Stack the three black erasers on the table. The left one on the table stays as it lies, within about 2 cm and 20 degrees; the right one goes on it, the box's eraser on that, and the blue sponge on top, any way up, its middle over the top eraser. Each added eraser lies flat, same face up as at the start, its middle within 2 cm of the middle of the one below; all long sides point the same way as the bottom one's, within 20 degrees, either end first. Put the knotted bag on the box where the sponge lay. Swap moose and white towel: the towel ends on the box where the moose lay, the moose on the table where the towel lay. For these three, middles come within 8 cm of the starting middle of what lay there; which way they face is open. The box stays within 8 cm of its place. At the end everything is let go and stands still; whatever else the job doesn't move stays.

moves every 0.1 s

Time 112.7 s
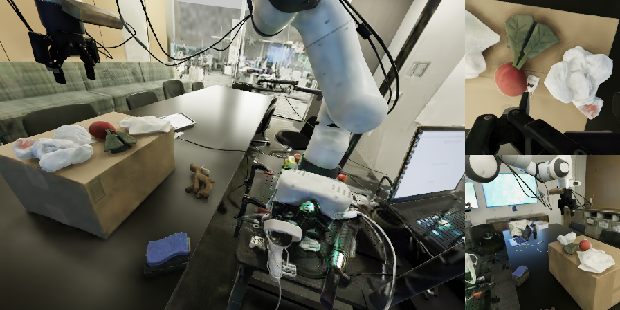C531 R399533377495600502485502401087e522467380

R568478517498508493500
R560482512498506494500
R544491503498504496500
R531498497497502497500
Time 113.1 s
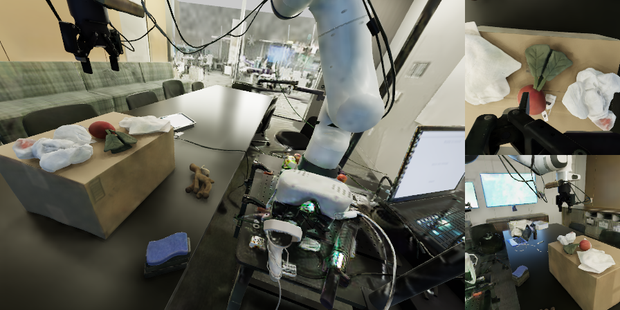C531 R411527383500600503479503402087e532457382

R521502493497501498500
R515503492497500499500
R512502492497500499500
R510501492497500500500
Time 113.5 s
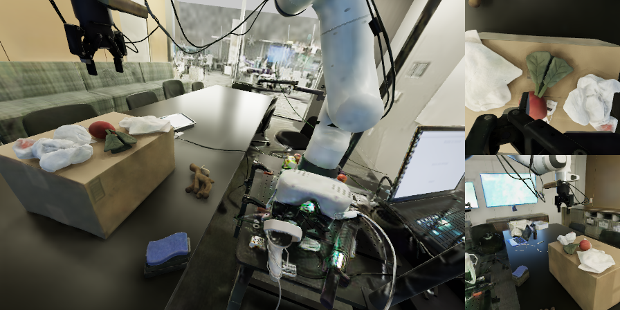C531 R414527382501600502479503402087e533456381

R509500493
R506500495
R502501498
R499502499
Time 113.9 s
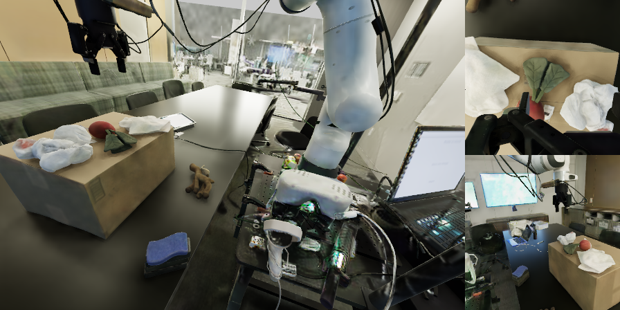C531 R417527381502600501478501402087e536454381

R497502500
R496502500
R497501500
R497500500
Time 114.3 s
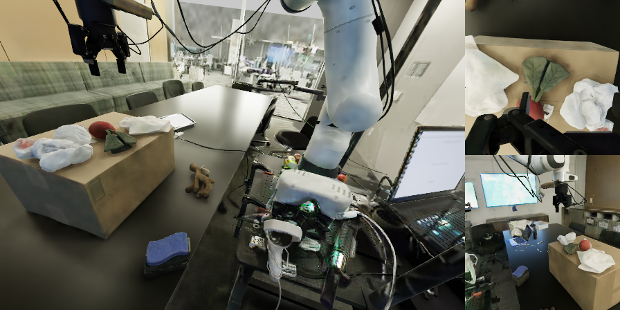C531 R416527381501600501478501402087e536454381

R498500500
R498500500
R498500500
R498500500
R498500500
R498500500
R498500500
R498500500
R498500500
R498500500
R498500500
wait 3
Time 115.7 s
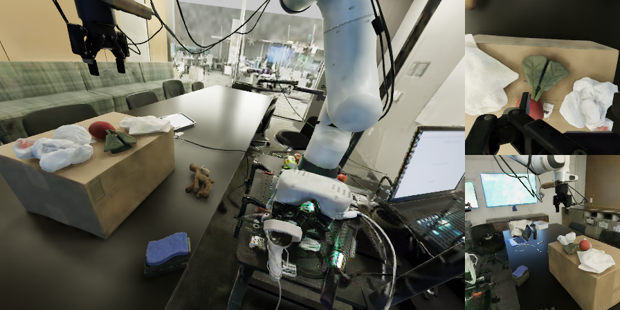C531 R416527381501600501479501402087e536454382

hold
hold
hold
hold
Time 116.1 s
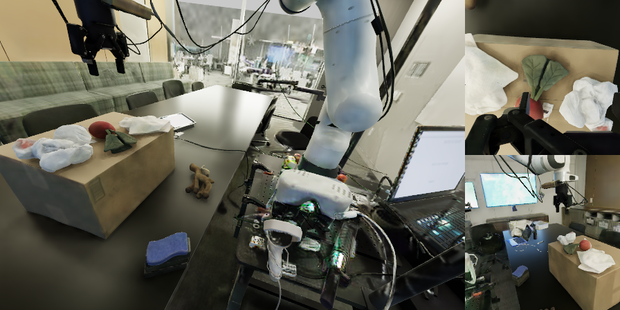C531 R415527381501600500479500402087e536454382

hold
hold
hold
hold
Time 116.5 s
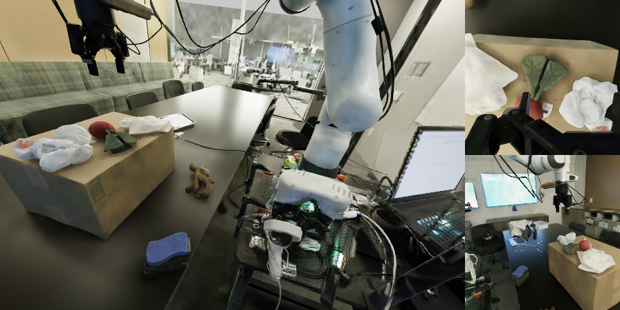C531 R415527381501600500479500402087e536454382

done
